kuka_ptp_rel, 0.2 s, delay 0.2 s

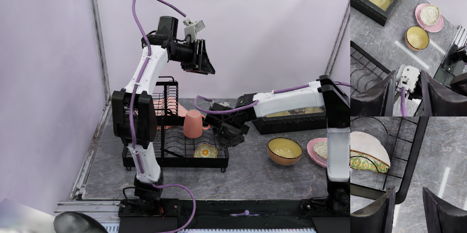R joints 71 105 81 -49 40 44, 206 27 116, 68 2 -73, 27 -94 22, 36. L joints -14 74 93 -48 47 -2, 269 109 389, 39 -86 -34, -77 -51 40, 30. Camera -625 226 790, 83 -1 -55, 0 -100 0

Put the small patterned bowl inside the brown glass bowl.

R: PTP_REL {A1 0.75, A2 2.06, A3 2.32, A4 -0.69, A5 -0.20, A6 -2.14}
R: GRIP(36.1)
L: GRIP(30.0)
